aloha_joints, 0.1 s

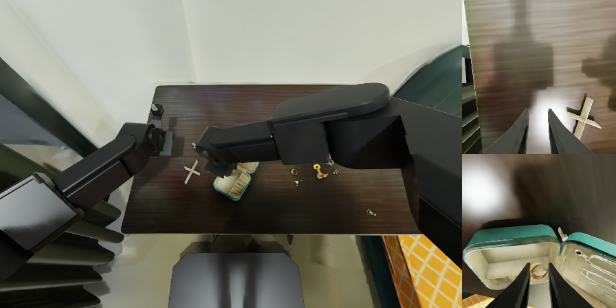R joints -58 -2 112 -62 -68 -20 75, 499 21 47, 1 -30 -95, 85 -50 16, 20. L joints 25 -34 -50 89 46 34 -59, 558 230 88, 37 -3 -93, -8 -100 0, 21. Torso joints 21. Base. Camera 221 24 637, 50 0 -87, 0 -100 0
[0.436, -0.591, -0.878, 1.548, 0.800, 0.600, -1.028, 0.21, -1.006, -0.037, 1.951, -1.083, -1.183, -0.346, 1.317, 0.20, 0.021, 0.000, 0.000, 0.000]

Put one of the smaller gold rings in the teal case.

[0.436, -0.591, -0.878, 1.548, 0.800, 0.600, -1.028, 0.22, -1.005, -0.038, 1.953, -1.070, -1.181, -0.339, 1.306, 0.16, 0.021, 0.000, 0.000, 0.000]
